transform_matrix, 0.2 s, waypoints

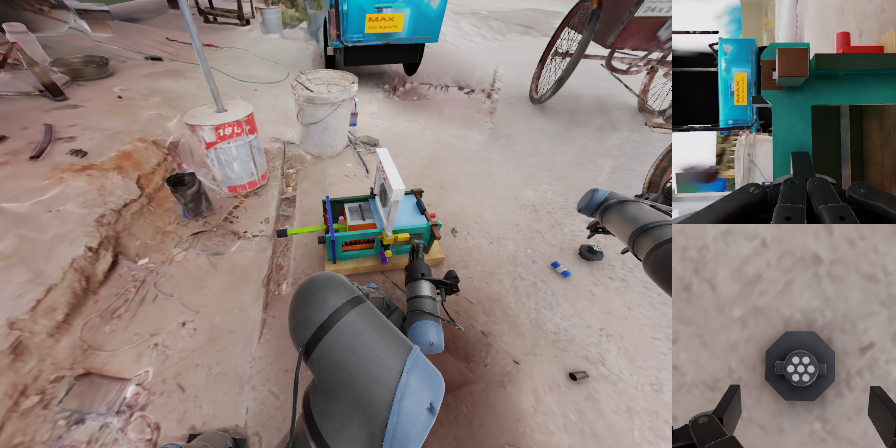R 621 -860 88, 19 -19 -96, -68 -74 1, 85. L 560 -200 164, 99 -9 -5, -5 0 -100, 0. Camera 94 4 750, 66 6 -75, 6 -100 -3
right matrix: 0.711 -0.677 0.188 0.621 -0.651 -0.736 -0.188 -0.860 0.266 0.012 -0.964 0.088; gripper: 0.085
left matrix: -0.091 -0.050 0.995 0.560 -0.996 -0.001 -0.091 -0.200 0.005 -0.999 -0.049 0.164; gripper: 0.000

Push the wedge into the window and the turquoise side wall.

right matrix: 0.711 -0.678 0.187 0.621 -0.651 -0.735 -0.188 -0.859 0.265 0.012 -0.964 0.088; gripper: 0.086
left matrix: -0.090 -0.049 0.995 0.556 -0.996 -0.003 -0.091 -0.198 0.007 -0.999 -0.048 0.165
